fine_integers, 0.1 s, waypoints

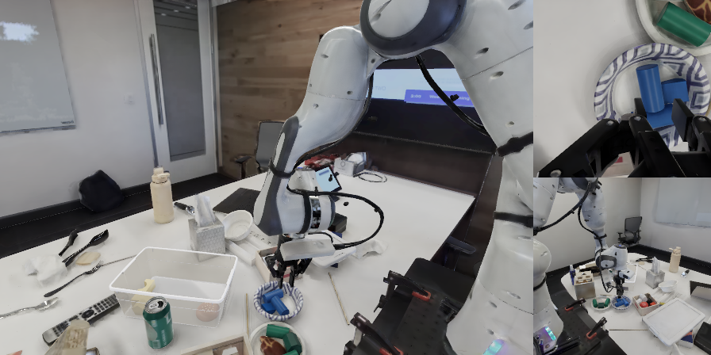R 442 44 108, 0 8 -100, 51 86 6, 31. Camera 79 545 657, 63 -70 -35, -74 -68 3
44225,4358,10810,-8239,-30084,-1134,3053

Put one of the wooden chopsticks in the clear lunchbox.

43014,12004,11485,-9229,-30066,-744,2829
